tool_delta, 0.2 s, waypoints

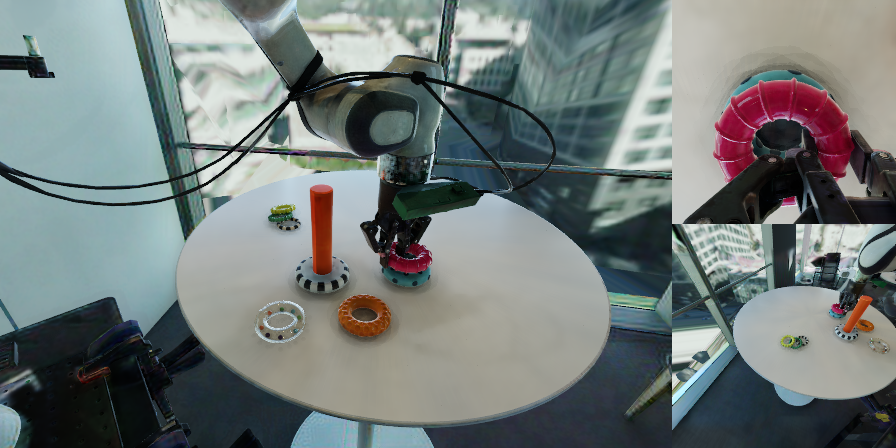R 111 370 534, -1 100 0, -92 -1 -39, 29. Camera 417, 0 48 88, 100 -1 0

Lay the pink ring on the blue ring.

R499499501501501501472
